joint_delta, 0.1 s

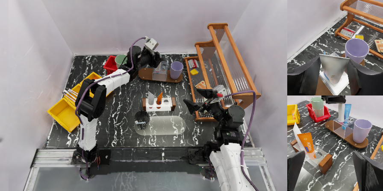R joints -6 27 15 15 -43 4, 245 -214 227, 80 60 5, 60 -80 -1, 90. L joints -30 121 93 24 21 2, 512 -66 222, 62 -78 -8, -78 -63 0, 44. Camera -123 11 849, 51 2 -86, 0 -100 -2

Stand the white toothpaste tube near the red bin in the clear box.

R500500500500500500501 L500500500501500500456
